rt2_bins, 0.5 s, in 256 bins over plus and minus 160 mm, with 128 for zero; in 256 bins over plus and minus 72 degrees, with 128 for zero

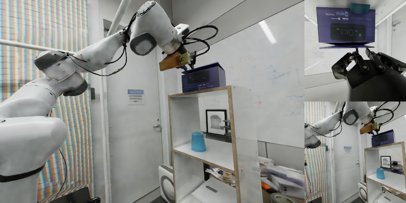R 654 -87 432, 90 22 -38, -23 97 2, 34. Camera 153 -453 247, 56 83 4, 83 -56 -7

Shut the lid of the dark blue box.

0 126 128 117 128 128 128 157
